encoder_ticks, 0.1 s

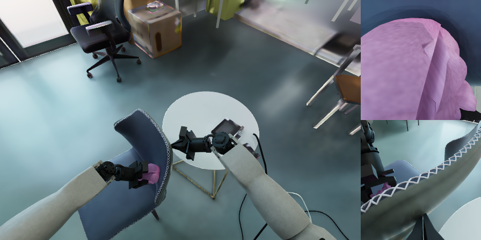R joints -11 -18 33 91 -2 -18 49, 518 87 786, 18 89 -43, 98 -20 0, 1. L joints 8 51 -45 -88 13 1 44, 437 196 644, 14 -72 -68, -99 -16 -2, 51. Torso joints -313. Base. Camera 160 58 1455, 59 0 -80, 0 -100 0
1924,1838,2429,3086,2025,1847,2611,1,2138,2630,1542,1045,2197,2056,2547,51,-313,0,0,2048

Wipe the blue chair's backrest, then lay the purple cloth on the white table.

1924,1838,2429,3086,2025,1847,2611,2,2132,2638,1539,1035,2191,2047,2547,45,-313,0,0,2048
